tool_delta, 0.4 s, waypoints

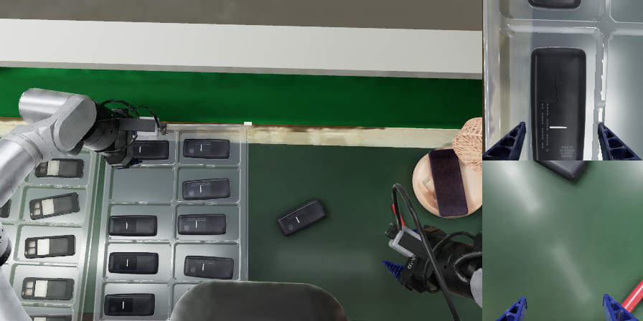R 306 1012 54, -43 87 24, 49 0 87, 57. L -230 1084 284, 35 94 0, 1 0 -100, 57. Camera 1125, 0 97 23, 100 0 0

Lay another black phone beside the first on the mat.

R500500500500500500499 L489495496500499501500
